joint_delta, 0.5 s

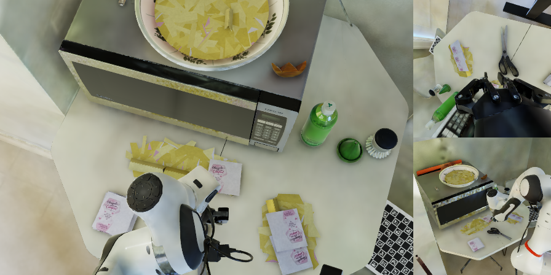R joints -45 21 32 -131 -59 151 15, 543 -133 124, 14 -29 -95, -32 89 -32, 36. Camera 372 -212 1218, 31 14 -94, 38 -92 -2

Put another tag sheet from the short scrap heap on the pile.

R541532421550379517514499
